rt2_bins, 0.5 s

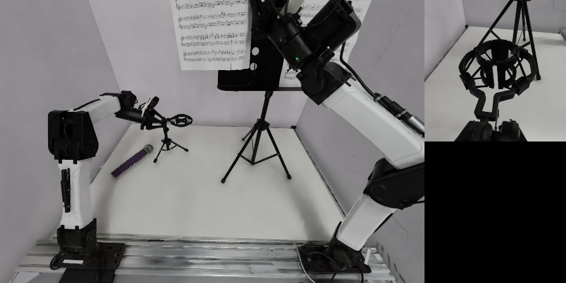R 339 -80 679, 66 53 54, -60 80 -5, 9. L 470 233 228, 10 -93 -35, -99 -11 2, 35. Camera -169 14 676, 76 -1 -66, 1 -100 2

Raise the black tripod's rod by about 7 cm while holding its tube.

0 151 119 118 135 125 124 255 128 128 128 128 128 128 255
